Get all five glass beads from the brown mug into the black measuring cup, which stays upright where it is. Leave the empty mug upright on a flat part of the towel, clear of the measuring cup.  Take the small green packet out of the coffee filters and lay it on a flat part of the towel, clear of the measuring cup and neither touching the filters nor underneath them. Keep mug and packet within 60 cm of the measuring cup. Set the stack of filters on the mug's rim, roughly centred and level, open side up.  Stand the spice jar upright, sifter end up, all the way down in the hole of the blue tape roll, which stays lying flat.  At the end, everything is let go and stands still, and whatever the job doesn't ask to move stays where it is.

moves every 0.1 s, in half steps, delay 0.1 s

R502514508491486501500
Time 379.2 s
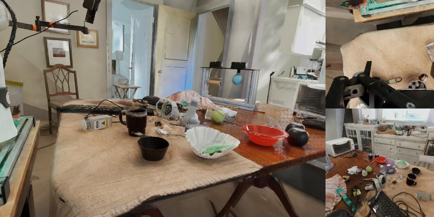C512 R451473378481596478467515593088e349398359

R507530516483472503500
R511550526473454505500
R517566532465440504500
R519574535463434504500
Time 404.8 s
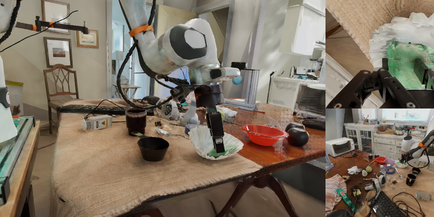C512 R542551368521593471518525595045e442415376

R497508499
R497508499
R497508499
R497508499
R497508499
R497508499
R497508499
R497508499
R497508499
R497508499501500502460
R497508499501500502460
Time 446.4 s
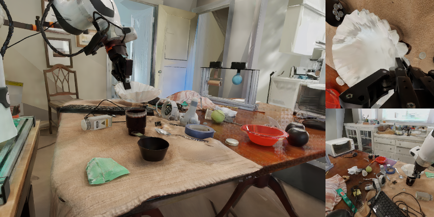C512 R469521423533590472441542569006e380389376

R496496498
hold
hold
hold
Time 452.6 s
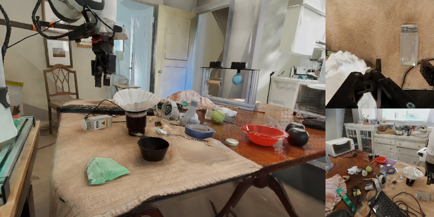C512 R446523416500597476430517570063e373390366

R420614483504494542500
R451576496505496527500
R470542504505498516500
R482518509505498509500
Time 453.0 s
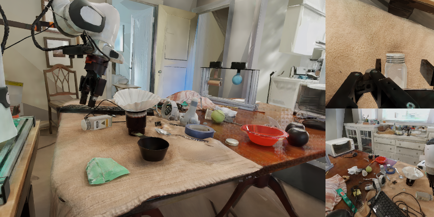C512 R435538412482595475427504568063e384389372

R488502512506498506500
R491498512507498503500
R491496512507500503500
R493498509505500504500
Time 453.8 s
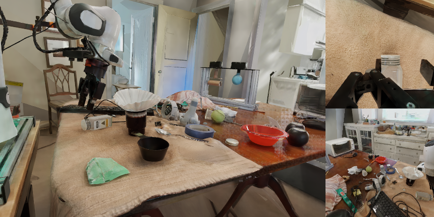C512 R434540413479595477427500568063e387389374

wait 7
R503512498502500496500
R509524499504500495500
R514544501508500493500
R517562501508500493500
R518570499506500494500
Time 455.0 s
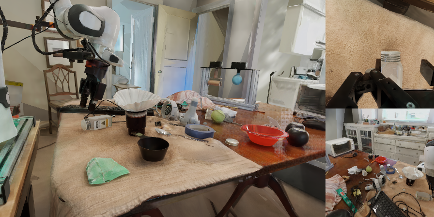C512 R435541414481596480427500568063e388389375

R519572500504500495500
R520570502
R521568504501498497500
R521558504
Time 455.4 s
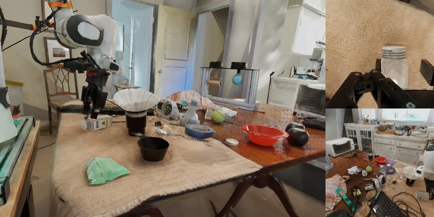C512 R437549415484597483427500569063e394391380

R524552505
R520538502
R519528500
R515522498
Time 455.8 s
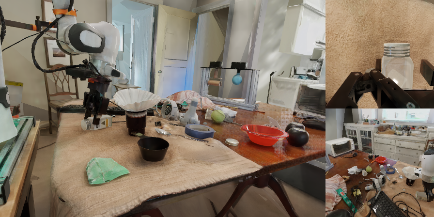C512 R438554417484597484427500568063e400392385

R512518497
R511516496
R510516494
R509514495
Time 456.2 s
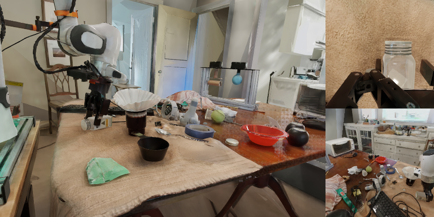C512 R439555417484597483427500568063e402393386

R505510497
R502506499
hold
hold
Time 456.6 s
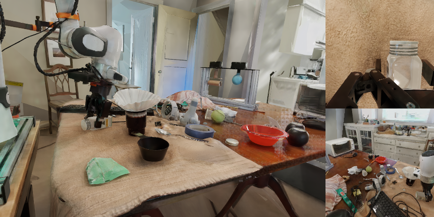C512 R440556416484597483427500568063e404394388

R498496501
R498496501
R497496502
R498496501
R498496501
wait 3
R498496501502502499460
R498496501502502499460
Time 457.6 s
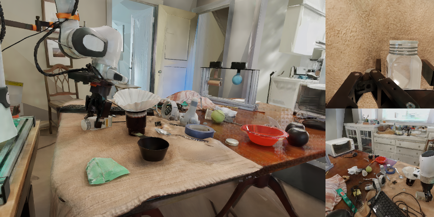C512 R440557416484597483426500568061e404394388

R498498501502500499460
R497498499502500499460
R496500498500500500460
R496500498500500500460
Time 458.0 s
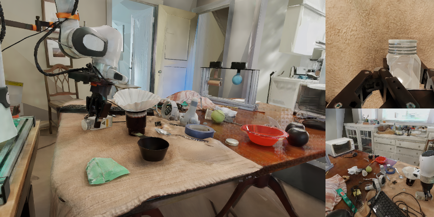C512 R440556416485597483426500568043e404394388

R496500498500500500460
R496500498
hold
hold
hold
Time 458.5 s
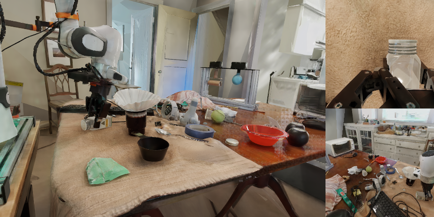C512 R440556416485597483426500568043e403393387

R493480497
R487462494
R478420490496500505490
R470384485490502511490
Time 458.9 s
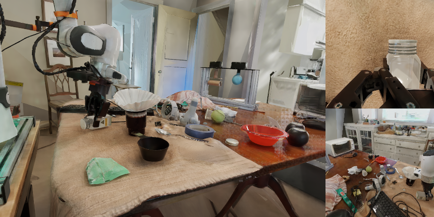C512 R439554416485597483426500567043e400393385

R479346492488502512490
R490320499490500511490
R518312503494498506490
R540312502498496504490
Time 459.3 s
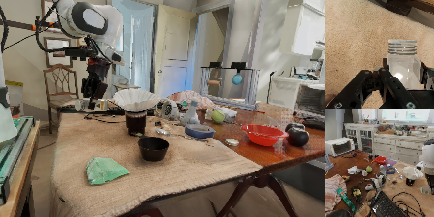C512 R437535413480595476426501568043e385389373

R567328488502490503490
R589342473502486503490
R615366455502482503490
R632384445502480503490
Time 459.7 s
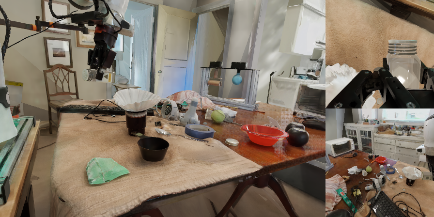C512 R445510411482595477424501565043e373390362

R647410438500478504490
R657428435500476504490
R667462433499474505490
R675490433498474508490
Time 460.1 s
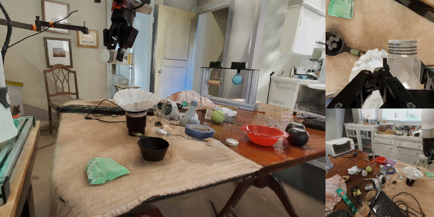C512 R465496402487597478419502558043e374390362

R676526435495474508490
R682554438497474507490
R677584441496474505490
R671602443496474505490
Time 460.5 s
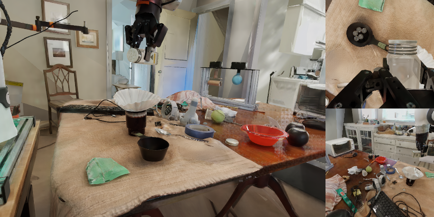C512 R487497392489597479413501549043e387390368

R661620446496476505490
R654630450496476505490
R644642456498478504490
R637650460499480503490
